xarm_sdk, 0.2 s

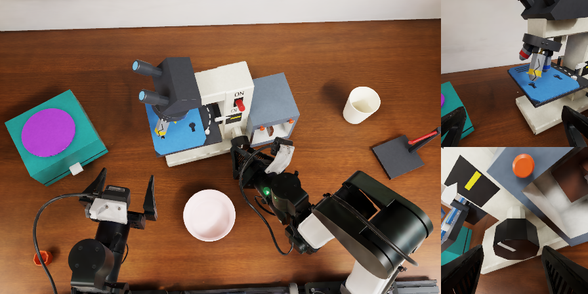R 327 -31 86, 85 46 -26, 15 -69 -71, 58. L 240 211 190, 98 -18 -8, -18 -98 -5, 92. Camera 24 44 888, 37 -3 -93, -4 -100 1
right.set_servo_cartesian([327.4, -31.2, 85.9, -110.3, -40.7, -47.9])
right.set_gripper_position(535)
left.set_servo_cartesian([239.9, 211.4, 189.5, -147.6, -84.5, -42.8])
left.set_gripper_position(850)

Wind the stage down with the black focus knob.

right.set_servo_cartesian([333.8, -29.4, 82.8, -110.7, -41.0, -47.6])
right.set_gripper_position(533)
left.set_servo_cartesian([239.9, 211.4, 189.6, -147.5, -84.6, -42.9])
